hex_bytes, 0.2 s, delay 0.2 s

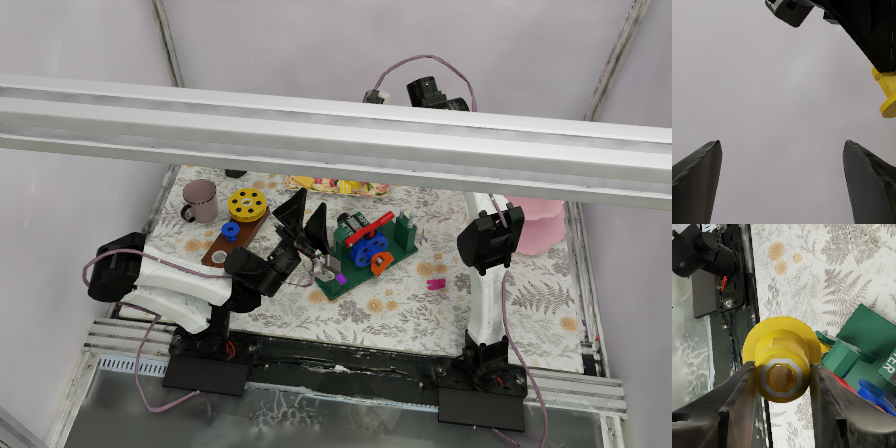R 51 910 873, -90 44 1, 24 48 84, 27. L -46 891 759, 63 -52 58, 56 82 12, 62. Camera 1262, 0 78 62, 100 0 0

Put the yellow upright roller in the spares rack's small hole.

8216F98708F181B8B9FFF80080080080080080046E
